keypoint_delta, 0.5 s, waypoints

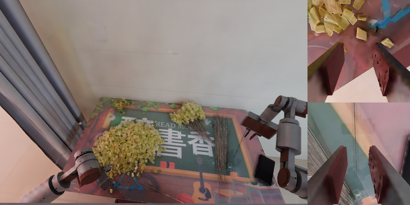R 574 777 453, 0 100 0, 76 0 -65, 22. L -251 817 227, 0 100 0, 68 0 -73, 30. Base. Camera 884, 0 73 68, 100 0 0

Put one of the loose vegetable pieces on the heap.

R500500500503500497497500503 L500526496503500496497500503 B500500501
